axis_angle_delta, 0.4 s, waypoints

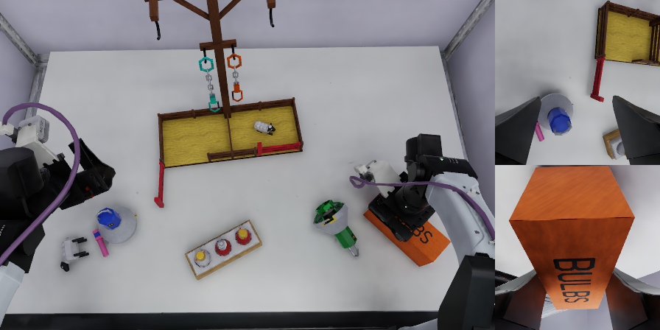R 260 -367 56, -1 -1 -100, 68 -73 0, 62. L 327 287 193, 76 -5 -65, 20 -93 31, 87. Camera 68 -35 899, 37 2 -93, 0 -100 -2

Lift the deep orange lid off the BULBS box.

right position: 0.0 0.0 -0.1; rotation: -0.04 0.99 0.13 0.1; gripper: 8.6
left position: 0.0 0.0 0.0
